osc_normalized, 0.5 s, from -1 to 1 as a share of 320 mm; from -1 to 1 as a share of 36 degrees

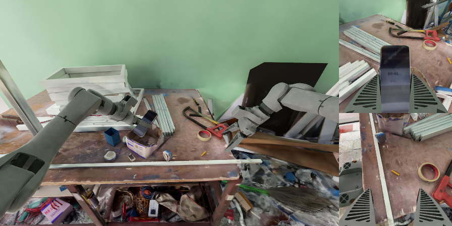R 588 -281 129, 10 46 -88, 98 -21 0, 119. L 697 169 165, 53 -46 -71, -66 -75 0, 81. Base. Camera 49 24 655, 84 0 -54, 1 -100 1

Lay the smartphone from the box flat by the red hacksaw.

[0.000, 0.000, 0.000, 0.000, 0.000, 0.000, -0.98, 0.003, 0.000, 0.033, 0.000, 0.000, 0.000, 0.33, 0.000, 0.000, 0.000]
